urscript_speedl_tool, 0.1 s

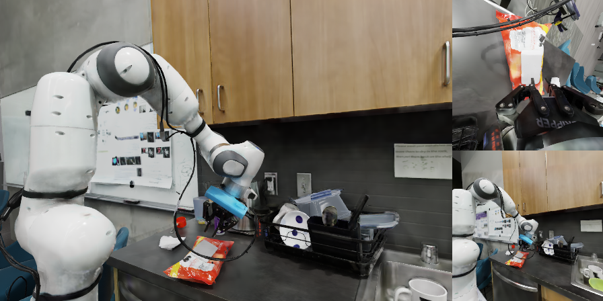R -68 312 891, -48 86 17, -83 -51 24, 30. Camera 429, 0 3 100, 100 4 0

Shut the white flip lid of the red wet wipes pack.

speedl(in_tool([0.003, 0.025, -0.106, -0.01, -0.01, 0.03]), a=5)
rq_move(51)
